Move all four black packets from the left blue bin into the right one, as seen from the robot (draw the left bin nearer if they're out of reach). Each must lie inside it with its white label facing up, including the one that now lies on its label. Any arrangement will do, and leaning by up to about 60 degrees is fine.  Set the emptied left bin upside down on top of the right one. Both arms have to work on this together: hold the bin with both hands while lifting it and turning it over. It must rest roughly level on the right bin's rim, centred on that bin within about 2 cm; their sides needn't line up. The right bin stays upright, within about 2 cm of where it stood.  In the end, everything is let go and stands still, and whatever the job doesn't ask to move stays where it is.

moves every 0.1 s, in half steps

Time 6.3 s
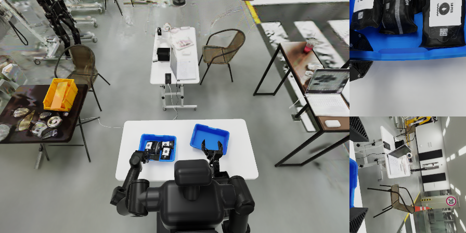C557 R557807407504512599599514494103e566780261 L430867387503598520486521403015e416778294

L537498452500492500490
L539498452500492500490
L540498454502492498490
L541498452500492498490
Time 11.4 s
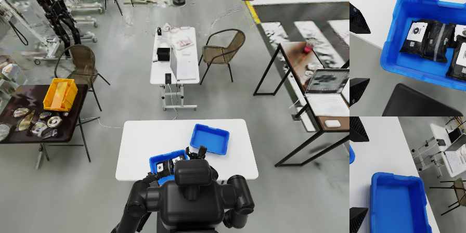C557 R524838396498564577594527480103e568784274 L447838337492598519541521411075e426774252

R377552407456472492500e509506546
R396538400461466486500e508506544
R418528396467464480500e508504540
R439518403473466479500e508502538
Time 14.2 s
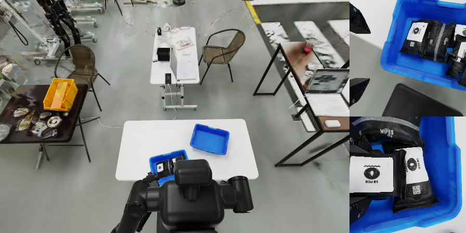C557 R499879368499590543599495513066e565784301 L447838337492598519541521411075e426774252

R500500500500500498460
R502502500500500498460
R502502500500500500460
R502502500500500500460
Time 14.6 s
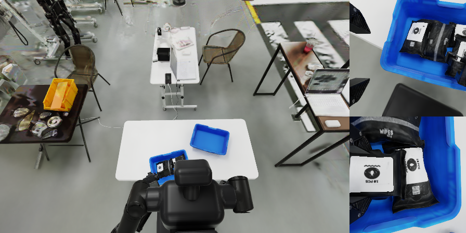C557 R499878368499590543599495513066e565784301 L447838337492598519541521411075e426774252

R502468500
R502434500
R494398506e539494510
R494382506e537494514
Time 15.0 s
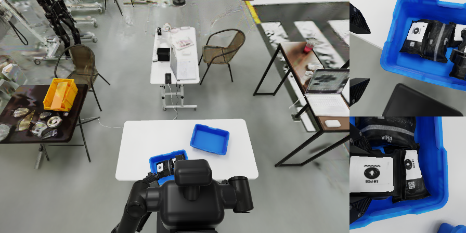C557 R499865367500591541599494512066e570784301 L447838337492598519541521411075e426774252

R495372512
R495372510
R497422510
R496472508
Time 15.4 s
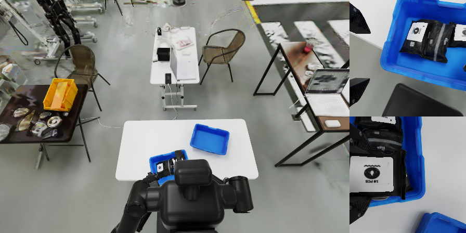C557 R499846368499590543599495513066e572783302 L447838337492598519541521411075e426774252

hold
hold
hold
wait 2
R507506514500504502490e500500504
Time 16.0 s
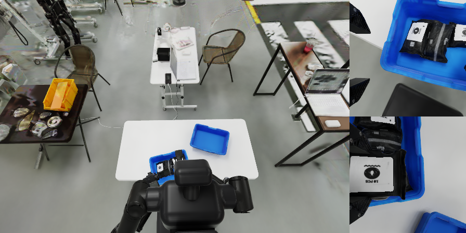C557 R499846368499590543599495513066e573783303 L447838337492598519541521411075e426774252

R527518553500512506490e509496516
R562530605501522512490e518490531
R597528655505530516490e526484543
R624518683509538520490e531480550
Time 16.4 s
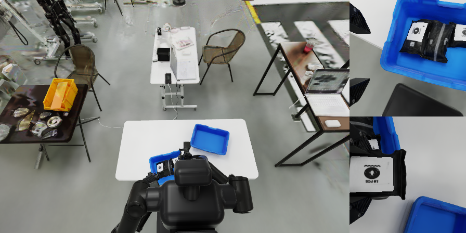C557 R511851391495590544600507497066e576781308 L447838337492598519541521411075e426774252

R643500696515540525490e533476552
R653482690519540525490e533474548
R651470666519536523490e528476542
R623466627517528519490e522480533
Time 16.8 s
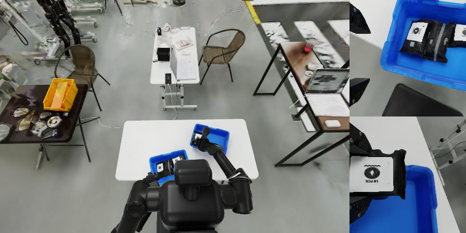C557 R536849423491583555594526476066e582777316 L447838337492598519541521411075e426774252

R582474578511518509490e515486521
R534488530504506504490e505494510
R506496508
hold
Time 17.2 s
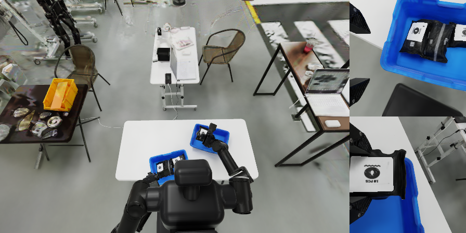C557 R546845432492580560590531471066e584775319 L447838337492598519541521411075e426774252

hold
hold
R498524500500500498490
R498546500498500494490
R496556498496500492490
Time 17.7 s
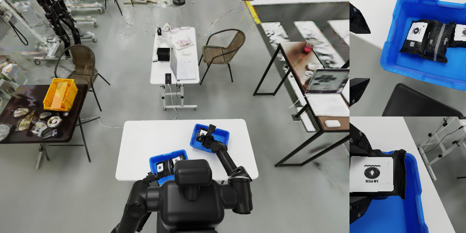C557 R547850432494580559591529470066e582776319 L447838337492598519541521411075e426774252

R496550502498500494490
R496550502498498494490
R498554502498498492490
R496552504498500494490
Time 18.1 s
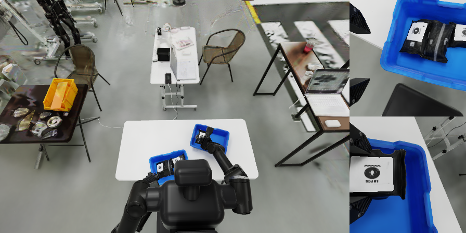C557 R547863432498581558593523470066e576775324 L447838337492598519541521411075e426774252

R496552502498500494490
R498542504e478486531
R496534506e482484531
R503528512
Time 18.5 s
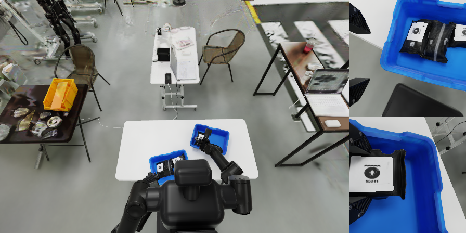C557 R546872433500582557593521470066e571773329 L447838337492598519541521411075e426774252

R501528510
R498514506500500498514
R500502504500500498511
R500496504500500500509
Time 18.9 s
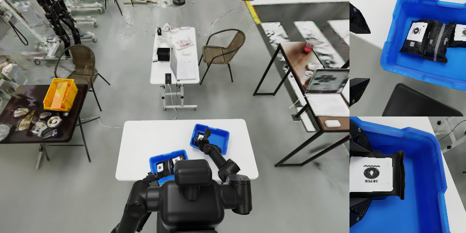C557 R546874434500582557593521470074e568772331 L447838337492598519541521411075e426774252

hold
hold
R500498504
hold
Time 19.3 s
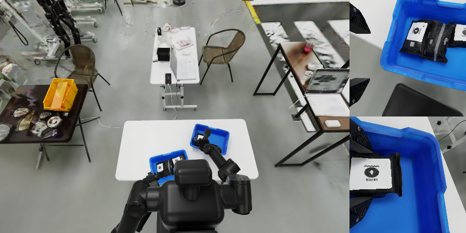C557 R546874434500582557593521470076e569772331 L447838337492598519541521411075e426774252

R500466494
R499434486
R501420486
R501422484
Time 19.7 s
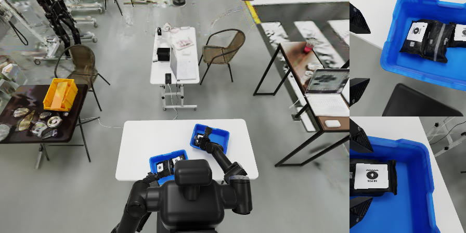C557 R546861432500582557593520470076e578774325 L447838337492598519541521411075e426774252

R499420486
R501420486
R502454492e532494490
R502488498e516494499
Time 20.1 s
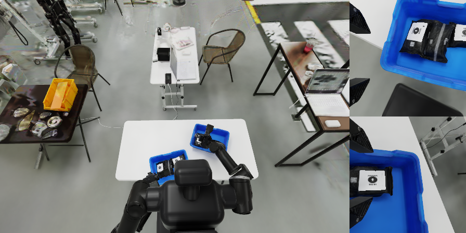C557 R546849430500582557593522470076e585774321 L447838337492598519541521411075e426774252

R502502498
hold
hold
R494496504504496500500e502500500
R481486515508490498500e502496506
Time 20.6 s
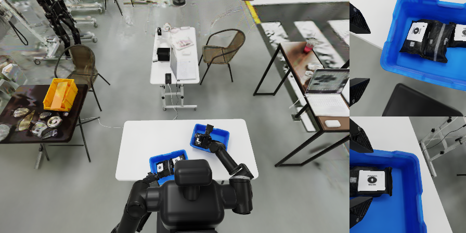C557 R545849430499581558594521472076e585773322 L447838337492598519541521411075e426774252

R459472526516478495500e503492514
R434454540524466495500e503488520
R414444539528458492500e503484526
R396436532532448490500e506480530
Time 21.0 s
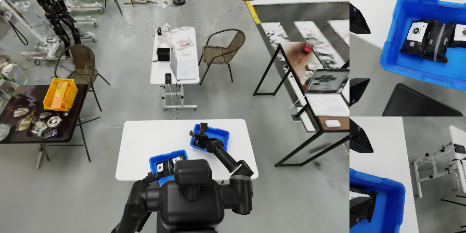C557 R530839438485570570598519502076e586771326 L447838337492598519541521411075e426774252

R379436519533438486500e508476534
R372442499531432484500e508472536
R368452475529426482500e508470536
R379470451527424478500e512466535
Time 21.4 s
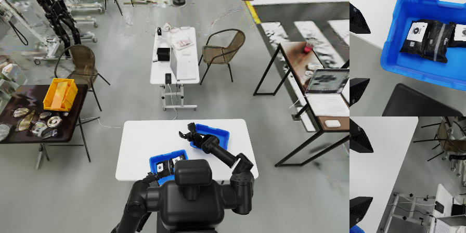C557 R504829435456557569585502553076e588765332 L447838337492598519541521411075e426774252

R394492426521422475500e512464535
R415512407516420469500e514464533
R444528397512424467500e514464529
R474544389508428465500e516464527
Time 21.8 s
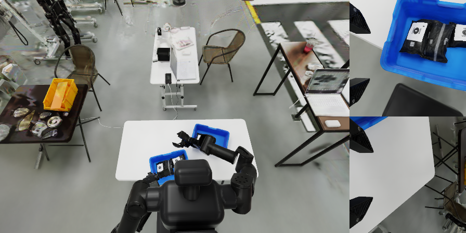C557 R488832415435563543540480589076e590759339 L447838337492598519541521411075e426774252

R504556392504432464500e515464523
R527558400500440464500e513468521
R543556413498448464500e513470517
R552550425498456468500e511474513
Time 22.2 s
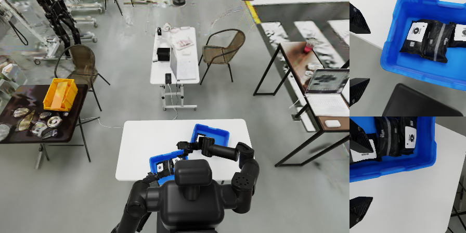C557 R493844394441579516494476597076e593753342 L447838337492598519541521411075e426774252

R553540443499468474500e511478511
R546528459499476480500e508482508
R527516478499486488500e504490506
R510506493500496496500e500496502
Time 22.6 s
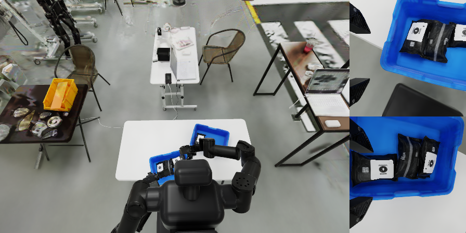C557 R501849387449586507477479595076e594749344 L447838337492598519541521411075e426774252

hold
hold
hold
hold
R494520498500500500513
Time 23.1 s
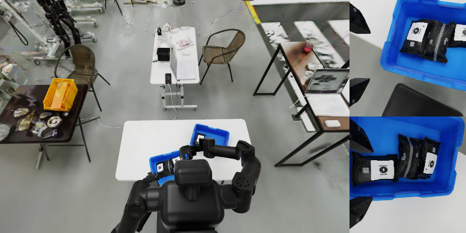C557 R501849387450586507477479595076e594749344 L447838337492598519541521411075e426774252

R488540499500500500513
R486554493498502498510
R484556493
R482556493
